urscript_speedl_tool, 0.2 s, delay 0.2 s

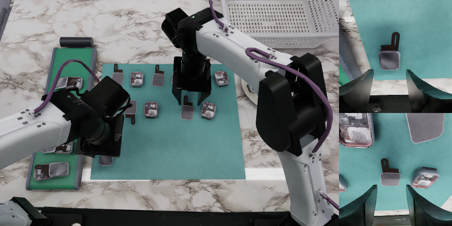R 62 664 330, 1 100 -2, 100 -1 -5, 45. L -158 666 181, 0 99 16, 100 1 -5, 52. Camera 704, 1 92 40, 100 -1 0

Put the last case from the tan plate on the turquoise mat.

speedl(in_tool([-0.004, 0.058, -0.033, 0.12, 0.00, -0.70]), a=5) # right
rq_move(95) # right
speedl(in_tool([0.000, 0.000, 0.000, 0.00, 0.00, 0.00]), a=5) # left
rq_move(105) # left
